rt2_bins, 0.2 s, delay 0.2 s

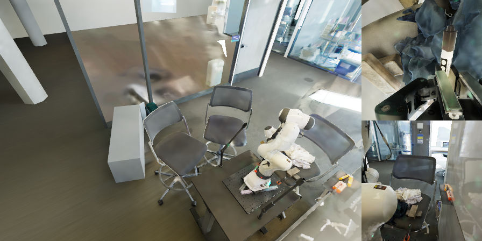R 341 131 66, 29 -42 -86, 50 83 -23, 15. Camera -1005 -416 1484, 33 67 -66, 90 -44 0

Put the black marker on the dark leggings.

0 127 131 122 128 128 128 255
